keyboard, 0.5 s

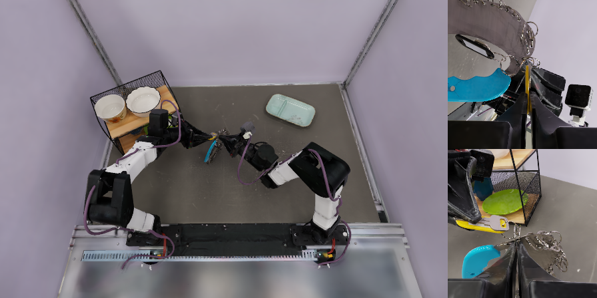R -30 799 499, -74 -16 65, 63 16 76, 2. L -83 772 487, 82 41 39, 24 -88 40, 4. Camera 960, -3 87 49, 100 3 0

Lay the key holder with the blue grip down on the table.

R> a1 r1 s1 x2 L> a3 r2 s3 x4
